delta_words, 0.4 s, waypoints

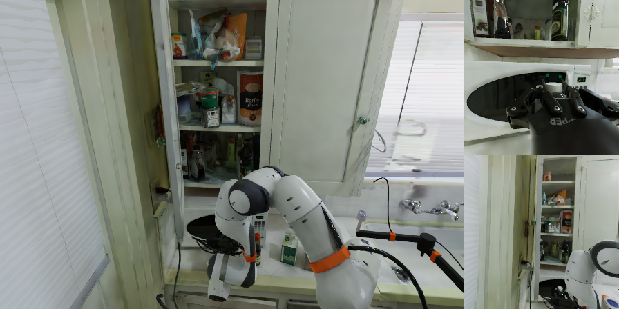R -2 772 1012, 15 -23 96, 99 0 -16, 43. Camera 978, 0 37 93, 100 0 0

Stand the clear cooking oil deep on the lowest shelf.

R up 2 near 2 tipaway 0 close 43
